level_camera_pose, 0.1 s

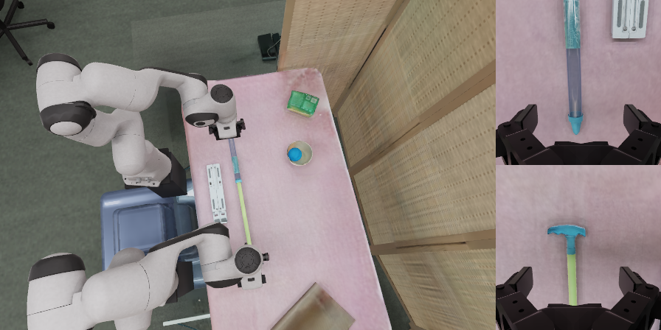R -4 1185 -10, 1 100 0, -99 1 -15, 85. L -92 1187 496, -1 100 1, -99 -1 -15, 85. Camera 1359, -1 96 29, 100 1 0
R499796248501600500401501485085 L477797374499600501401499485085

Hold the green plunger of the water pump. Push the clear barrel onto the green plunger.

R500804250500600500401500484085 L478805376499600501401499484085
